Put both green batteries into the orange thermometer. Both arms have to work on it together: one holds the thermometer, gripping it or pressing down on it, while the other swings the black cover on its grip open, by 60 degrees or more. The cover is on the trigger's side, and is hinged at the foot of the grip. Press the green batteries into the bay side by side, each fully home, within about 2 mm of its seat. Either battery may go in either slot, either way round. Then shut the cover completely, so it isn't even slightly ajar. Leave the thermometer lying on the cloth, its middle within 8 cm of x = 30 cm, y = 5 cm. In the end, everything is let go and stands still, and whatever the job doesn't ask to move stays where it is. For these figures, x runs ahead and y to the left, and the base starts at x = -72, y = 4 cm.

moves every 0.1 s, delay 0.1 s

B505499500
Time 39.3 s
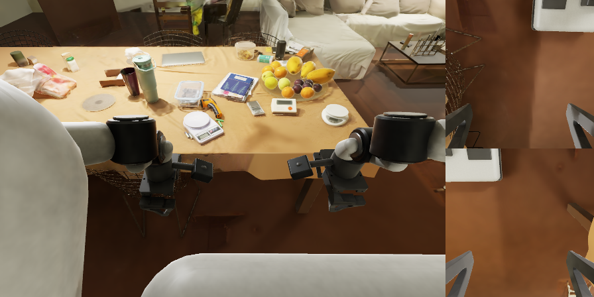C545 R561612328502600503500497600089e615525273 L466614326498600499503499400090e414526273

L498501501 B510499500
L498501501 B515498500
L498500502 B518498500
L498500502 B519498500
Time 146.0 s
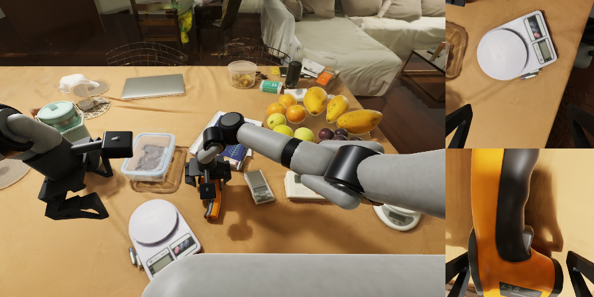C545 R489644354504600504401505491089e555568305 L446589307525596507526500403089e423503223

R507459499
R518461493e531469506
R525460490e538460506
R520474499
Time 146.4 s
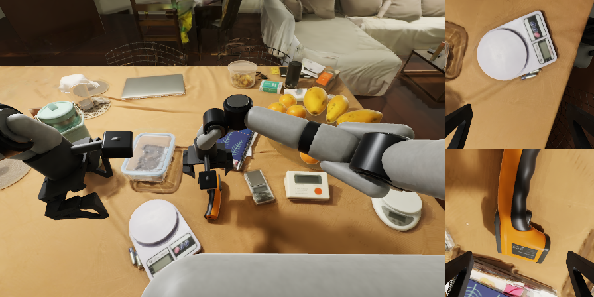C545 R491628350504600503401504490089e563562307 L446589307525596507526500403089e423503223

R510489506
R503500501
R501501499
hold
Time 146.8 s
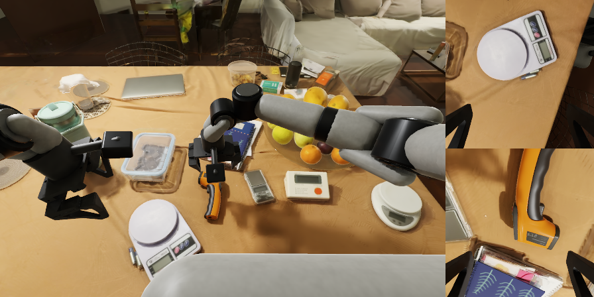C545 R495623352504600505401505491089e568556307 L446589307525596507526500403089e423503223

hold
hold
hold
hold
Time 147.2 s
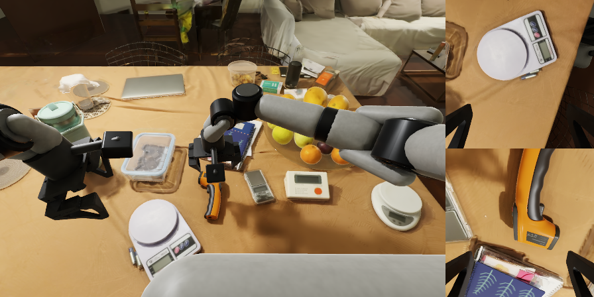C545 R495623352504600505400505491089e568556307 L446589307525596507526500403089e423503223

hold
hold
hold
hold
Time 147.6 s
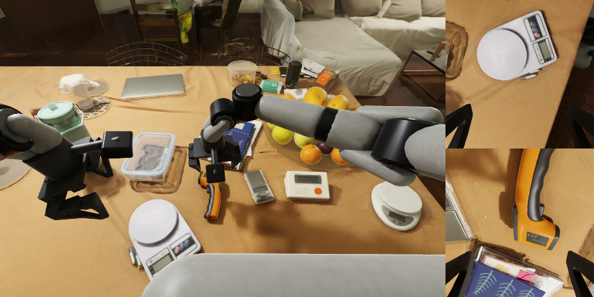C545 R495623351504600505400505491089e568556307 L446589307525596507526500403089e423503223

hold
hold
hold
hold
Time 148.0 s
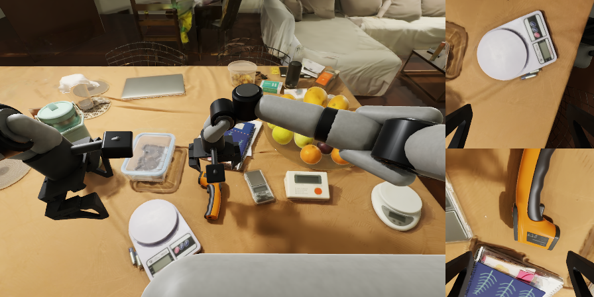C545 R495623351504600505400505491089e568556307 L446589307525596507526500403089e423503223

done
